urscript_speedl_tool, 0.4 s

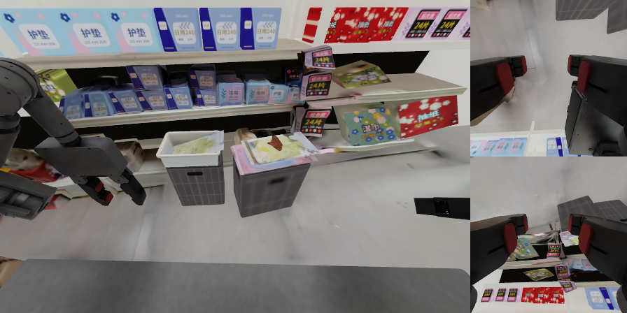R 519 354 195, 1 84 55, -100 -4 8, 106. L -432 544 340, -1 100 2, 100 1 -2, 106. Base. Camera 1051, 0 68 73, 100 0 0

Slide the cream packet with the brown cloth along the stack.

speedl(in_tool([-0.025, 0.063, 0.028, -0.34, 0.07, 0.73]), a=5) # right
rq_move(0) # right
speedl(in_tool([0.000, 0.000, 0.000, 0.00, 0.01, 0.00]), a=5) # left
rq_move(0) # left
set_base([0.000, 0.000, 0.000])
